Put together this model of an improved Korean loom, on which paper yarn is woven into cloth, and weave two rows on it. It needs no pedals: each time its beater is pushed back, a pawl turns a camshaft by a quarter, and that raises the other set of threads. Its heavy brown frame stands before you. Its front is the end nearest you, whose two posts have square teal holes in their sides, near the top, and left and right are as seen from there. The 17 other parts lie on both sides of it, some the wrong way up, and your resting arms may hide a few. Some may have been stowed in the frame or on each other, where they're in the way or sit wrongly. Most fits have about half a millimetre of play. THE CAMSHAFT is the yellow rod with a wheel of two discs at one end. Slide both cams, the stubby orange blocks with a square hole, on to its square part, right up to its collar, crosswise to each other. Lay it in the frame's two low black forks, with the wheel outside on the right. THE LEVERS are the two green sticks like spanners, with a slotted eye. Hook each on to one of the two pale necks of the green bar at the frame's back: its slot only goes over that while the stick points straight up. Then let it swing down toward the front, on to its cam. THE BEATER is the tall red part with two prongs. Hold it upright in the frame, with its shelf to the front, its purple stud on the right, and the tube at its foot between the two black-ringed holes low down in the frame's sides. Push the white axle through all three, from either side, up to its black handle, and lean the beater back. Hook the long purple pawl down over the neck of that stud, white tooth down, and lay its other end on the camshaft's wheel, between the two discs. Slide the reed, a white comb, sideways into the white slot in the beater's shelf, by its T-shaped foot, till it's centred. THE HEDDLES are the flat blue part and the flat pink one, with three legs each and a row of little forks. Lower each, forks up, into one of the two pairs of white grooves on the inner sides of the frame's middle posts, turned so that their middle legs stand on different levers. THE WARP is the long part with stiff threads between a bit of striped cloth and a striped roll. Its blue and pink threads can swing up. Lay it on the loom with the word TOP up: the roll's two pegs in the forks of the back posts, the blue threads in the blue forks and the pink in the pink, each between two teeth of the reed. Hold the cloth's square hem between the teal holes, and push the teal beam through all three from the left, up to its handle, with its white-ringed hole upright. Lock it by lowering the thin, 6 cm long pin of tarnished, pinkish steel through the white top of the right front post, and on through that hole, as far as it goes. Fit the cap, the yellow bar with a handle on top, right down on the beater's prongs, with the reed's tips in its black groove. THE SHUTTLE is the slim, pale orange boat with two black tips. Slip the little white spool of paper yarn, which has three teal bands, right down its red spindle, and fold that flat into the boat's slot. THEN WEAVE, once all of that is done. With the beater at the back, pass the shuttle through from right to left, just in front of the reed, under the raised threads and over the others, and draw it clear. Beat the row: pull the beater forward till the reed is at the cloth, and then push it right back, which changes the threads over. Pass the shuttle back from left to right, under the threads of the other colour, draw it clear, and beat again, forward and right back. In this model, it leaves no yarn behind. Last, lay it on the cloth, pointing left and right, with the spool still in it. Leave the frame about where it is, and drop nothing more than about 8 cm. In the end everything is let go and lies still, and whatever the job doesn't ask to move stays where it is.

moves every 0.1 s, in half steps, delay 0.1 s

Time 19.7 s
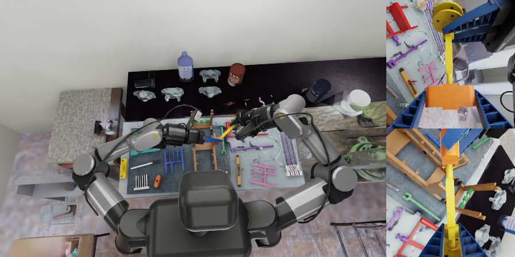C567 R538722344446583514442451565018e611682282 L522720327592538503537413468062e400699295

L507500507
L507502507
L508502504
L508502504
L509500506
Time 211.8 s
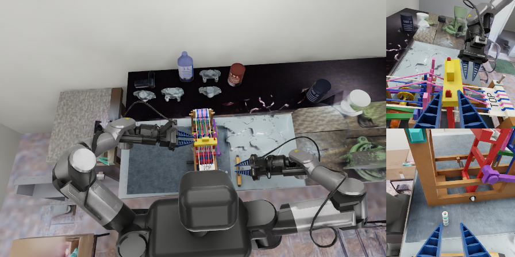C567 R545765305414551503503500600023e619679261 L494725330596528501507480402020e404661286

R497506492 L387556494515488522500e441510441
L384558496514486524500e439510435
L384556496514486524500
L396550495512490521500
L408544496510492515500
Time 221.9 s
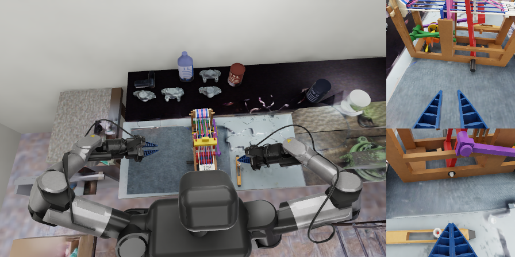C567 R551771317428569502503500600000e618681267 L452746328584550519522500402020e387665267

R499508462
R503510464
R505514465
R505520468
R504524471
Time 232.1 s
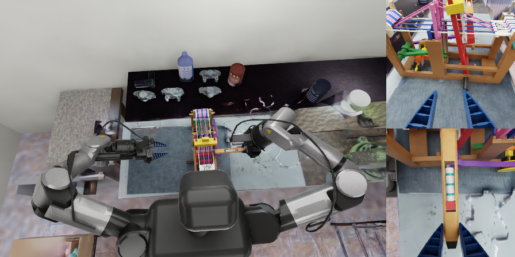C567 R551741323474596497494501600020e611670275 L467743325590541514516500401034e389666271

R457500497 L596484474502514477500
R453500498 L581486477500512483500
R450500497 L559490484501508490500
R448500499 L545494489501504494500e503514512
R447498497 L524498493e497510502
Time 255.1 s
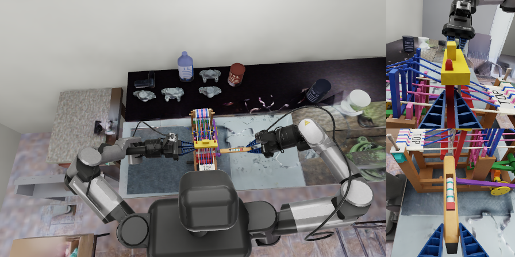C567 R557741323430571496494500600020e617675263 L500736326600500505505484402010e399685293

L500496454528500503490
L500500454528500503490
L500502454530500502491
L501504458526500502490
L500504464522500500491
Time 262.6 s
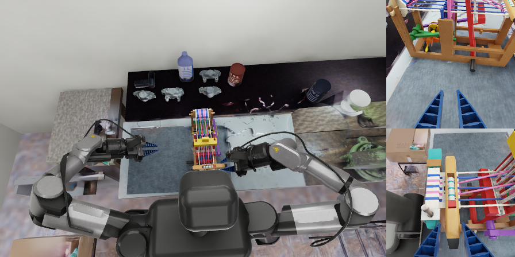C567 R527739304429571494494501600028e617672259 L452746328584550519522500402018e385669265

R550486531502504503500
R563508554501508509500
R579524567498514516500
R588528573499518520500
R592532576497520521500
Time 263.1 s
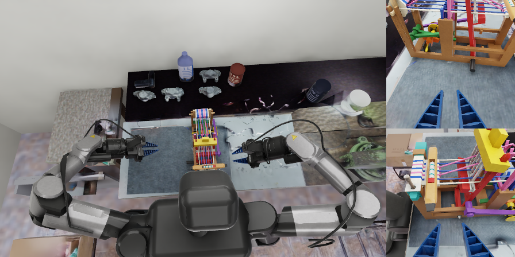C567 R539738313425566499497498600028e618672256 L452746328584550519522500402018e385669265

R591532574497518521500
R580530565498516518500
R570528557497512514500
R551520543498506508500
R538516535
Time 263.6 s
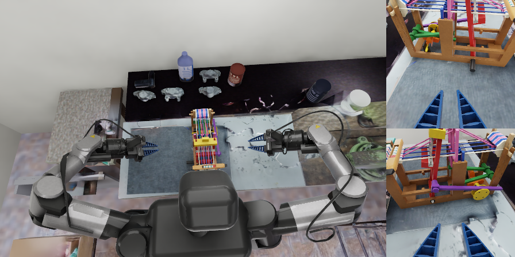C567 R561745332415551510511500599028e618679265 L452746328584550519522500402018e385669265

R518508517
R506502506
hold
hold
hold
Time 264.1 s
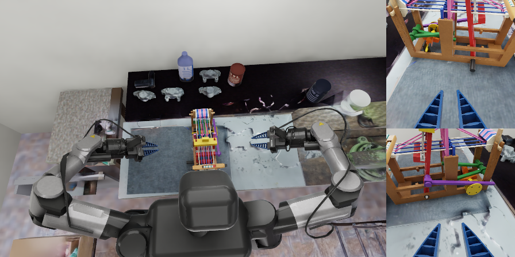C567 R565746335414551510512500599028e617682269 L452746328584550519522500402018e385669265

hold
hold
hold
hold
hold
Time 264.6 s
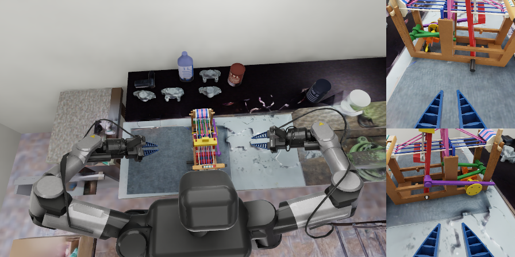C567 R565746335414550510512500599028e617682269 L452746328584550519522500402018e385669265

hold
hold
hold
hold
hold
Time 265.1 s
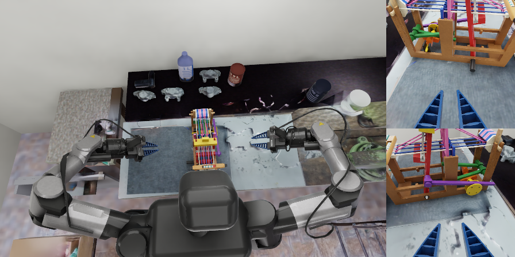C567 R565746335414550510512500599028e617682269 L452746328584550519522500402018e385669265

done
